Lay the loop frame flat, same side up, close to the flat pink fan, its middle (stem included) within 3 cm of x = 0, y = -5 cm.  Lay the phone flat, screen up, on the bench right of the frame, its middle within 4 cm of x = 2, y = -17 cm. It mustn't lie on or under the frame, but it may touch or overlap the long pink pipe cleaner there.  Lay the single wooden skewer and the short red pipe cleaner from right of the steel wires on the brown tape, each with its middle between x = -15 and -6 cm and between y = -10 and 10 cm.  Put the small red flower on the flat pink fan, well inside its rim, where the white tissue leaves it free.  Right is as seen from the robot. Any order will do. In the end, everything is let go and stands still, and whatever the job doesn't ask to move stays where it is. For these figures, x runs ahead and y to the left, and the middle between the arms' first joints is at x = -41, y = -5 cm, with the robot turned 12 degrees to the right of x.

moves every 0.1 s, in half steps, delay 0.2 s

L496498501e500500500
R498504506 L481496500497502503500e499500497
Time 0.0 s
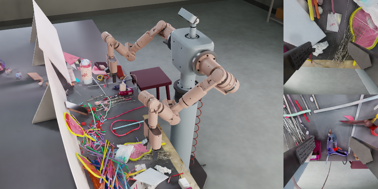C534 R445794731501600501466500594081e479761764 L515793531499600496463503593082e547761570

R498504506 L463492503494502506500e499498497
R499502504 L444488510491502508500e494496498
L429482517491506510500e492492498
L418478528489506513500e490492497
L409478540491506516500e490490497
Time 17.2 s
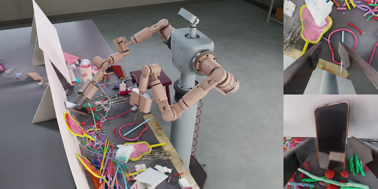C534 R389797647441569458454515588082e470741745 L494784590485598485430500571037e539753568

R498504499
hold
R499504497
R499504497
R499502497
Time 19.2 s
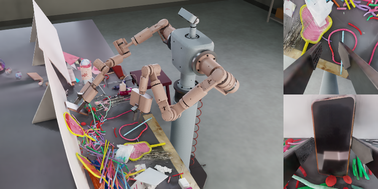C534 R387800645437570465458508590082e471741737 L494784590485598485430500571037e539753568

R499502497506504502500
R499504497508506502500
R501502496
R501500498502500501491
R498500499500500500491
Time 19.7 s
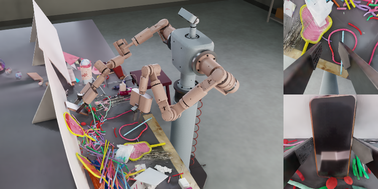C534 R387801644435570470462503592082e473740732 L494784590485598485430500571037e539753568

R499500497500500500493
R501500498500500500493
R500500500500500500493
hold
hold
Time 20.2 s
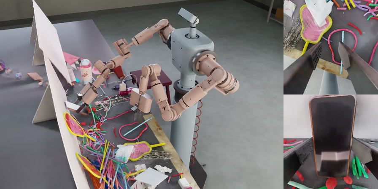C534 R387801644434570472462502593080e473739731 L494784590485598485430500571037e539753568

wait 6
R498492499498500506490
R496482499496500511490
R494480498496500513490
R494482500496500513490
R497468501498500508490
R499456502
R510432503501500496490
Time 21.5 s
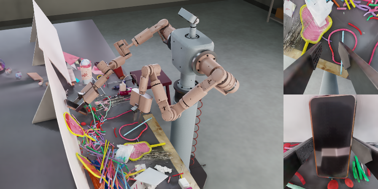C534 R386797643429563469462502593080e473742734 L494784590485598485430500571037e539753568

R519418506502500494490
R527410508502500492490
R532408510504500489490
R527422508503500490490
R519436506502500494490
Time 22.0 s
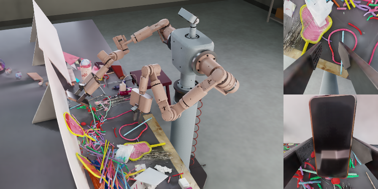C534 R391781645431566470462502592080e469734736 L494784590485598485430500571037e539753568

R510466503
R502488501
hold
hold
hold
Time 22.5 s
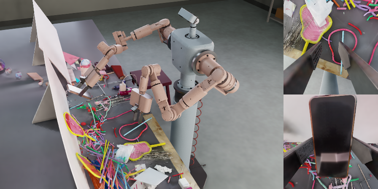C534 R395768646435570471462502592080e466727736 L494784590485598485430500571037e539753568

hold
R543538484504498489490e507506483
R652624450514492462490e527526448
R780692430527482435490e551546411
R699624456518486457490e538532441
R718604473520486456490e545532439
R778612490532482447490e560534425
R734578497526482458490e553528439
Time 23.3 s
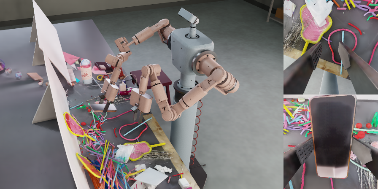C534 R439797636466592479455504589080e474734723 L494784590485598485430500571037e539753568

R601526499510492482490e526512472
R519504500
hold
hold
hold
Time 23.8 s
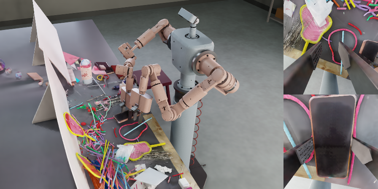C534 R474810635489599490448503585080e482738713 L494784590485598485430500571037e539753568

R500510500
R500520500
R500526500
R500526500
R501518503
R501512503
R500506500500500500514
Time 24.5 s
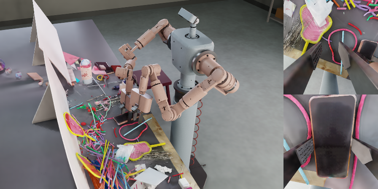C534 R474814636489599490449503586080e483740714 L494784590485598485430500571037e539753568

hold
hold
hold
hold
hold
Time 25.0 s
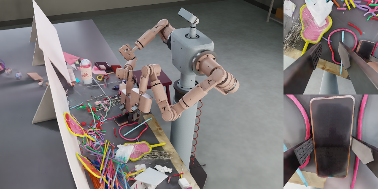C534 R474816636490599490449503586083e483741714 L494784590485598485430500571037e539753568

R500492500
R500486500
R500468500
R500452500
R490428497
R482412498
R470404495
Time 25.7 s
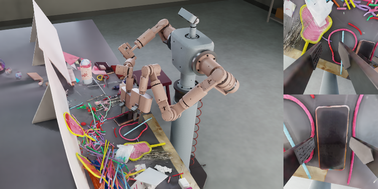C534 R474808636489599490448503585083e482737713 L494784590485598485430500571037e539753568

R461402492
R475440494
R492482498
hold
hold
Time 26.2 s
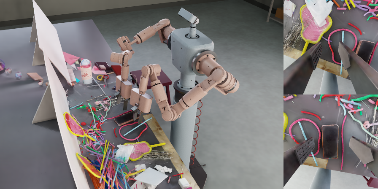C534 R467788635489599489449503586083e478725711 L494784590485598485430500571037e539753568

R491504495499500502500e500502500
R466514483493504508500e501512504
R434526471484506516500e500526515
R402538465478508522500e497538524
R379542466476508528500e499546529
R364542472477506533500e503550530
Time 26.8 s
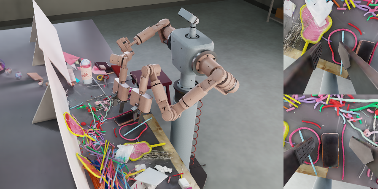C534 R458792630480596482450506587083e478729713 L494784590485598485430500571037e539753568

R359538482478506537500e504554533
R364532492482502538500e507554536
R377524503485498539500e507552536
R398518510488496536500e509548537
R420516512492494531500e509540530
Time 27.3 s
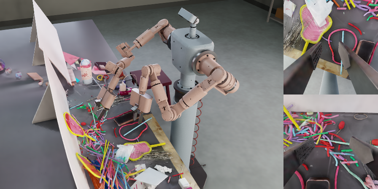C534 R422800623450579465451507587083e479741721 L494784590485598485430500571037e539753568

R444510510495496523500e508528521
R470508507498498512500e505516512
R490504505e503506503
R497500501
hold
